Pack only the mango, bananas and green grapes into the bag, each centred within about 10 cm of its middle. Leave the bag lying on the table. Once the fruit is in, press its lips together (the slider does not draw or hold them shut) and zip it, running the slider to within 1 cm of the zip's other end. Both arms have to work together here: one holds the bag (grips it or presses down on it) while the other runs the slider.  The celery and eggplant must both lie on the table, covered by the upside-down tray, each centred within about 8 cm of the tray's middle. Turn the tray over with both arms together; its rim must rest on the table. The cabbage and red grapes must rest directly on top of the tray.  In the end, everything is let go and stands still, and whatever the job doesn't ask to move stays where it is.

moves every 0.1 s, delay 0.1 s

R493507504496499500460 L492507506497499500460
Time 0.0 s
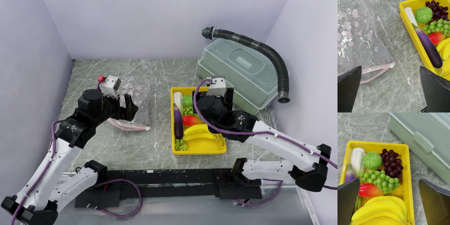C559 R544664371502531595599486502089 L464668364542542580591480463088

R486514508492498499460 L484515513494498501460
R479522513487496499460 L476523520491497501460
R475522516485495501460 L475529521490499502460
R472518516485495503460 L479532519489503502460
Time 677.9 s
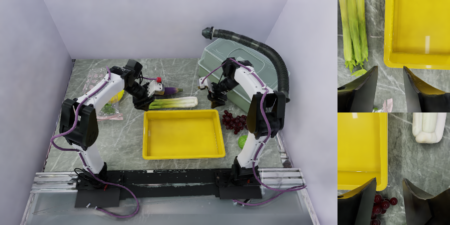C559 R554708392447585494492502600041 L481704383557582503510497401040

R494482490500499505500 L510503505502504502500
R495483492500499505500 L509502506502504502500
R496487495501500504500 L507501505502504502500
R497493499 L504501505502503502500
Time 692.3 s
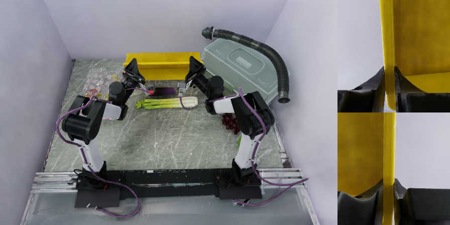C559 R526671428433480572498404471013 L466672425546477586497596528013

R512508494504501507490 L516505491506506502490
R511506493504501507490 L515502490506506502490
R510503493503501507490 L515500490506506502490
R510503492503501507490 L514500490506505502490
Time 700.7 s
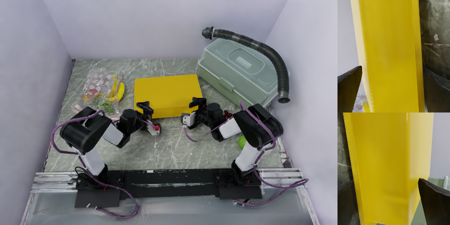C559 R533722397436539566497413549087 L480723390560537570498589455087

R501502503502499498500 L476503515499486501500
R501502503502499498500 L476503515499486502500
R501501503502499498500 L476503515499487502500
R501502502 L476503515499487502500
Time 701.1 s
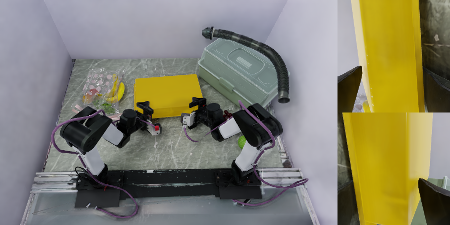C559 R533722397436538566497412548087 L480723390561537571498589455087

R501502502 L476503515499487502500
R501502502 L476503514499487502500
R502502502 L477503514499487502500
R502502502 L477503514499487502500
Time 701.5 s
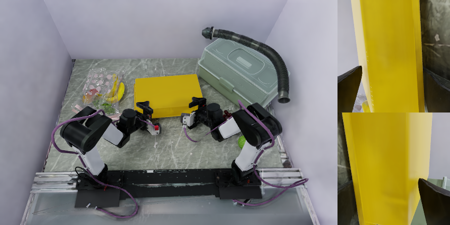C559 R533722397436538566497412548087 L480723390561537570499589454087

R502502501 L477503512500487503500
R503502499502499498500 L478503509500487503500
R506501496503499498500 L477503504501487503500
R510501493504499498500 L475503499502487503500
R516500487506499498500 L469502493504486503500
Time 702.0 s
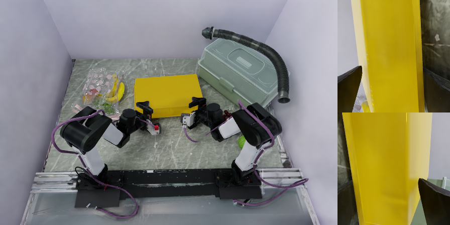C559 R533722397435538566497412547087 L479723390561536571500589455087

R522500482507499498500 L465502487506487503500
R527499480505500498500 L462501485504487503500
R528499479503501498500 L460500485502487503500
R526497479499501497500 L462499486497487504500
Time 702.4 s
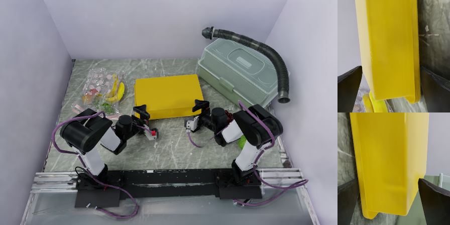C559 R537722393434534567497410543087 L476722384561533572500591459087

R522496479496501497500 L465497487494488504500
R517489478491500497500 L468491488489488503500
R513482477488499497500 L471484488487488502500
R508473481487499498500 L476476491485488502500
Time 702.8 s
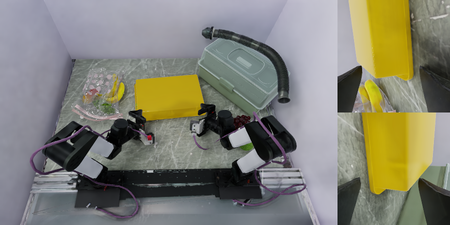C559 R544721385436542564495414552087 L471721375559540570499587451087

R504468486486499498500 L481472495484489502500
R502468493485499498500 L484472501483490503500
R502470494485499498500 L484474501483491503500
R502476495489499499500 L482480502487491504500
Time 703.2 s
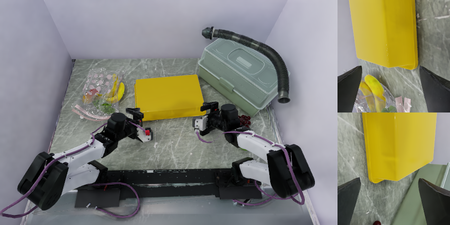C559 R545712382437553557493423564087 L470712373558551564500578438087

R502478497493499500500 L483481504492491503500
R501482500 L485484506498491502500
R499480504503499502500 L486483510502491501500
R498477508507499502500 L487479514506491500500
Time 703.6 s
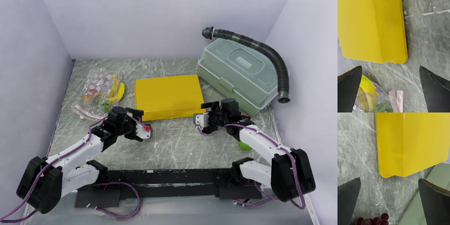C559 R546713379439562549491433574087 L469714369556562556498568427087

R496474512510499503500 L489475518509491499500
R496471514512499503500 L490472520511491498500
R495470516513499504500 L491471521512492498500
R495471515512499504500 L492472520511492498500
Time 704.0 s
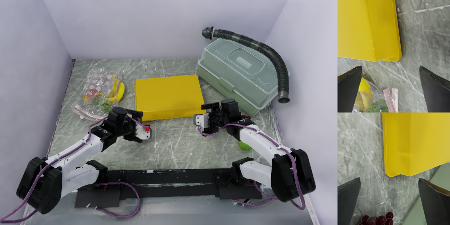C559 R547713378439563548491434575087 L468713369555562555499567426087

R496477513510499503500 L493479517509493499500
R498486509507499502500 L494489512506495500500
R499495505504499500500 L495496507503496501500
L497500503
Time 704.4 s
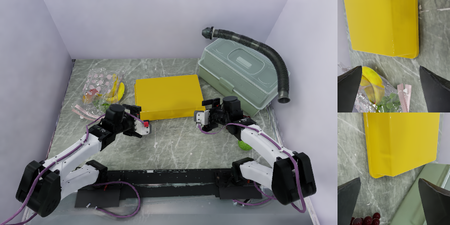C559 R545706381437557553493428569087 L467707373553556563504573432087

L499502500
R500503499 L501502499
R501504498 L502503498
R501504498 L502503498
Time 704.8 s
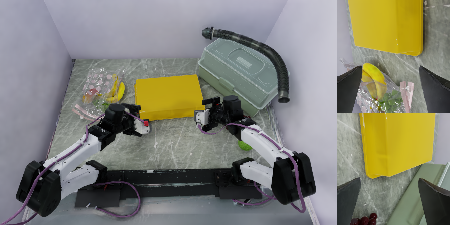C559 R545706382437555554493426567087 L466707374551556565505574433087

R501504498 L501503498
R500504498 L501503498
R501504498 L501503499
R501504498 L501503498
R501504498 L501503499
R500504498 L501502499
R501504498 L500502499
R501503498
